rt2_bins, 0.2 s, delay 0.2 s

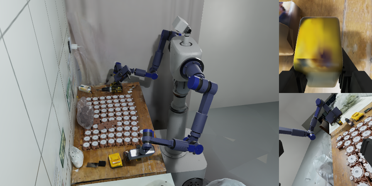R 442 -56 256, -15 99 -4, 74 9 -66, 80. L 402 540 56, 12 -51 -85, -99 -17 -4, 23. Camera 515 1619 1291, -9 -82 -56, -99 11 0

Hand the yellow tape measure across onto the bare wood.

0 128 128 128 128 128 128 5 128 128 127 128 128 128 255
